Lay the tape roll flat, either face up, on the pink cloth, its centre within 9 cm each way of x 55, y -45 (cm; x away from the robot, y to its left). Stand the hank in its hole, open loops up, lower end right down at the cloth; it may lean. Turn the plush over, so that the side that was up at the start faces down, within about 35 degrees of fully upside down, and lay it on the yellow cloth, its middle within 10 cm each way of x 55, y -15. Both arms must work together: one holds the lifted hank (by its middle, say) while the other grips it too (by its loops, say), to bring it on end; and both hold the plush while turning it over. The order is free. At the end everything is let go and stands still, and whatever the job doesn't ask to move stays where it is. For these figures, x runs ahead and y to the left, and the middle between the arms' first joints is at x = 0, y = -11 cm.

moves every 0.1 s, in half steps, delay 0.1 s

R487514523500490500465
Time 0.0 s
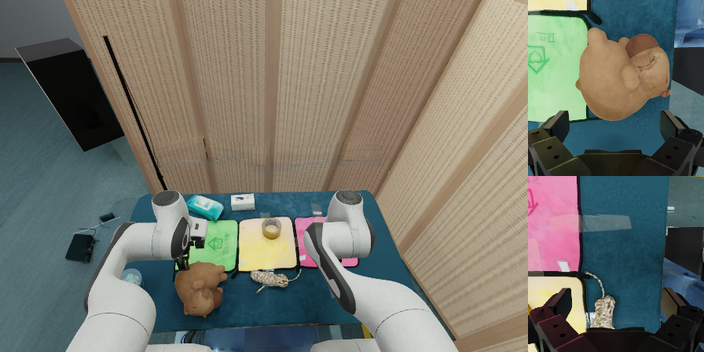C547 R560720355502600496503496400085e563634239 L435720354499600498504498400085e438634237

R475530546500480500465
R463544563500470500465
R455556576497466502480
R453562584494464502495
R452562587494464502500
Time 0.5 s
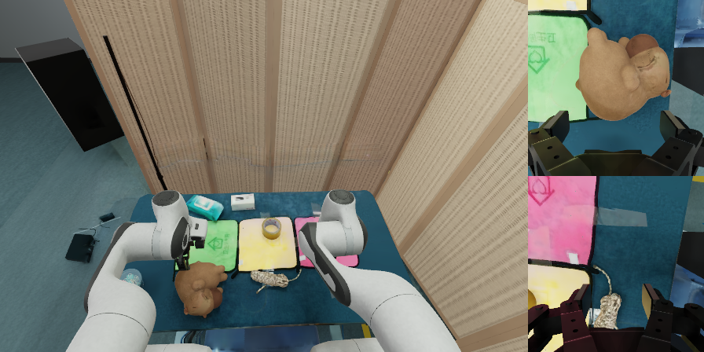C547 R556724362502600499515499401050e564631246 L435720354499600498504498400085e438634237

R454562589494464502500
R454560589496464501500
R454558586496464501500
R452558587496464501500
R452558587497462502500
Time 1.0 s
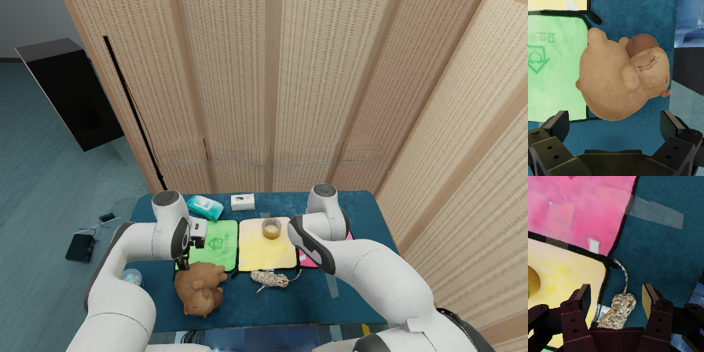C547 R548734376502600499535498406050e563627266 L435720354499600498504498400085e438634237

R454558586497462502500
R454560586497464502500
R452560587497464502500
R451560585498464501500
R450560587498464501500
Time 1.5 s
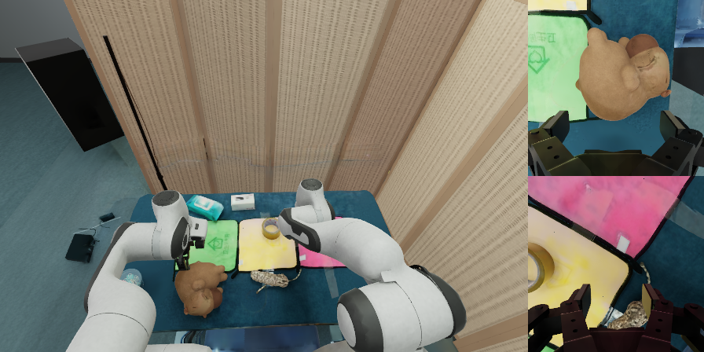C547 R541743389502600499555498417050e560627285 L435720354499600498504498400085e438634237

R450562587498464501500
R451560585498464501500
R452562587498464501500
R452562587498464501500
R456558582498466501500
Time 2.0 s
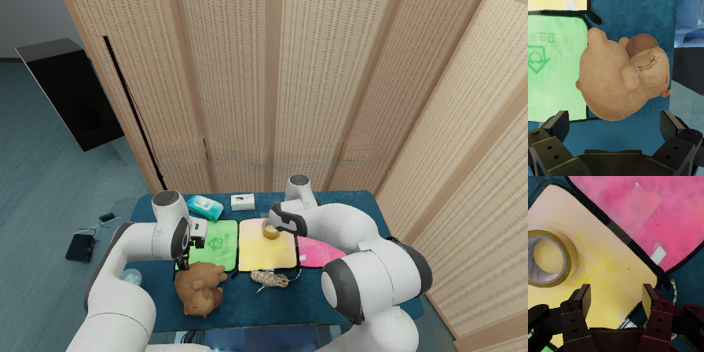C547 R532752403501600500571499430050e556631302 L435720354499600498504498400085e438634237

R467546565498474501500
R471542558498476501500
R476536550500478500500
R478530546500480500500
R479528541500482500500
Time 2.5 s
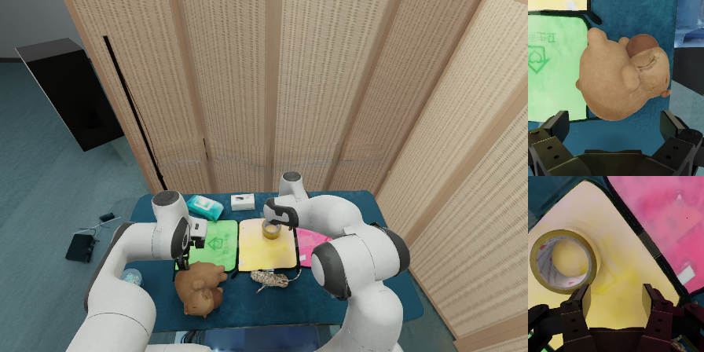C547 R527758413500600499581499441050e553637314 L435720354499600498504498400085e438634237

R483526536500484500500
R487524531500486500500
R489522527501488497500
R491522526501490497500
R491522526501490497500
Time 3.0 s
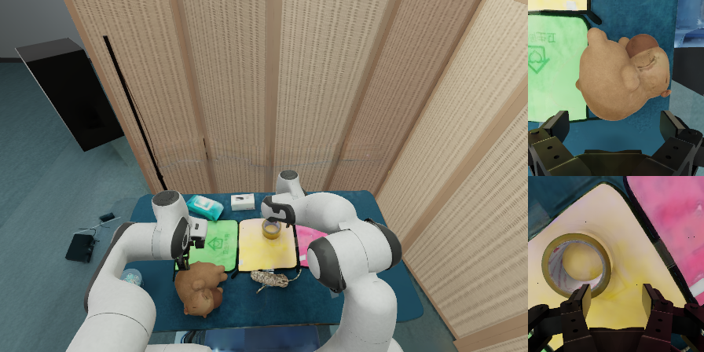C547 R524761417500600499585500447050e552640318 L435720354499600498504498400085e438634237

R489520524501488497500
R493518519501490497500
R496516515499492498500
R498514511499494498500
R499512510
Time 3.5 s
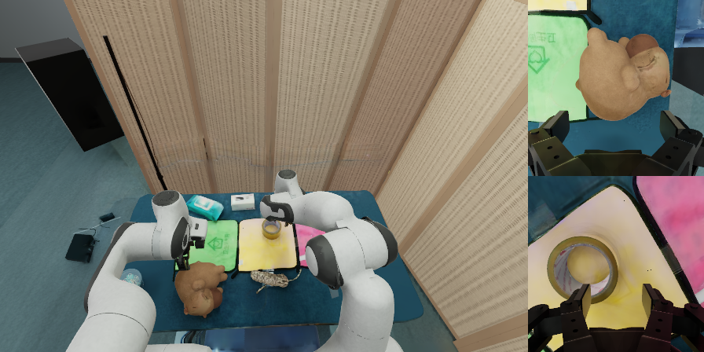C547 R523763420499600499586500449050e552641321 L435720354499600498504498400085e438634237

R500510507
R500510507
R501510504
R501508504
R501504502
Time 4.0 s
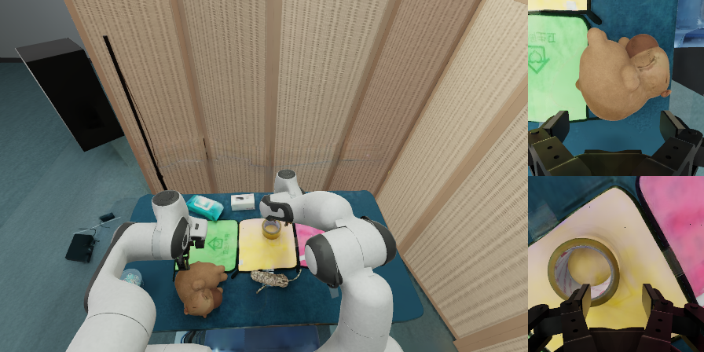C547 R523764421500600499587500451050e552642322 L435720354499600498504498400085e438634237

hold
hold
R501496497
R501496497
R501496497
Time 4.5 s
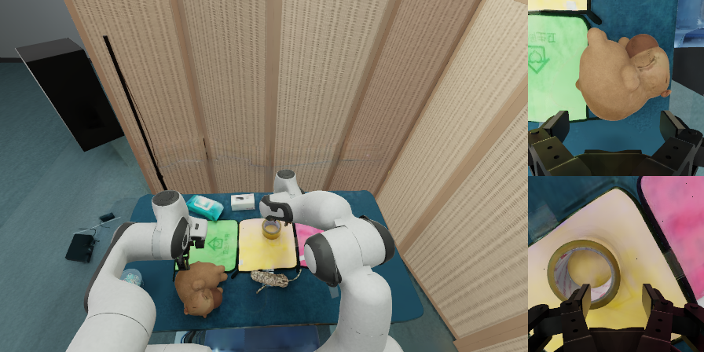C547 R523764421500600499587499452050e551643323 L435720354499600498504498400085e438634237

R501498497
R501498497
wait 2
R499528496
R499558496
R499576496
R497596499
R497604502
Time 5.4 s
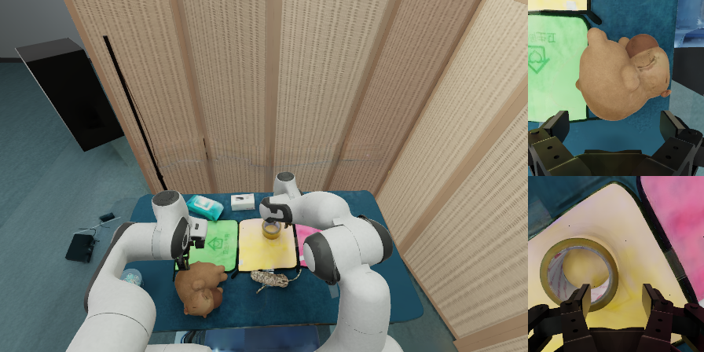C547 R523769420501600498588498452050e551644325 L435720354499600498504498400085e438634237

R495600503
R496596505
R497566507
R498538508
R498514511506504501460
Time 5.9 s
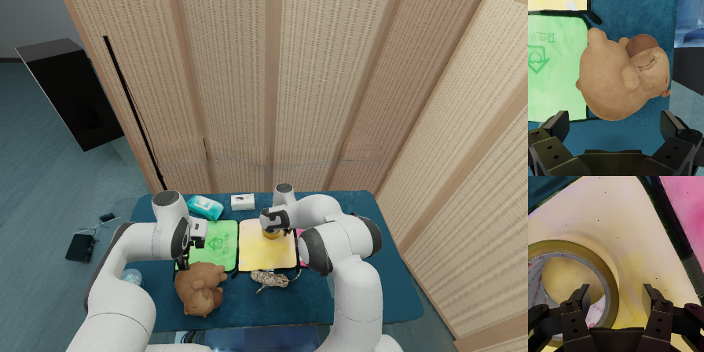C547 R523785419500600497588498453050e550651331 L435720354499600498504498400085e438634237

R499502513506504501460
R499500510504504499460
R501502504502504499466
R503504501502502499481
R502504499502502499485
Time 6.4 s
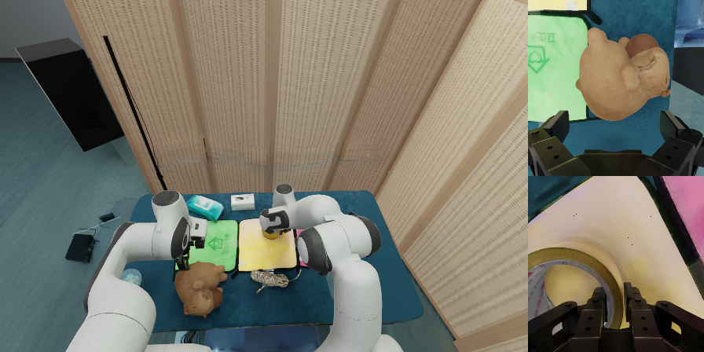C547 R522786421500600499588500452015e550652332 L435720354499600498504498400085e438634237

R502504499502500499485
R502504499500500500485
R501504497
R501504497
R501504497
R501504497
R501476497 L526516502500502500500
R501448497 L552530506500506500500
R501420497 L576546509500508500500
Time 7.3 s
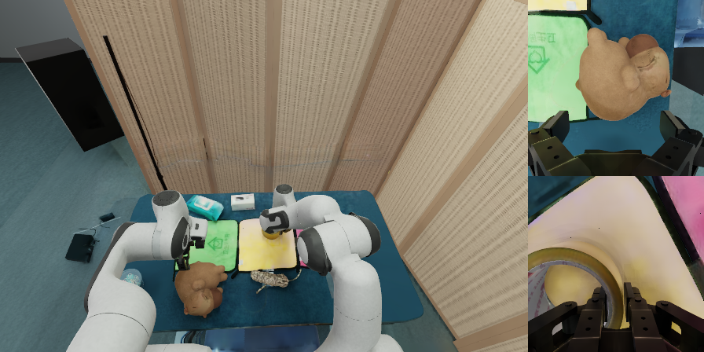C547 R522786421500600499587500451015e549651332 L435720354499600499503499400085e438634237

R502416496 L572546507499506498500
R511398495 L579556507498506497500
R519392492497496499490 L580558509498504497500
R527386489 L590562512499506496500
R524406489497494499490 L575554508
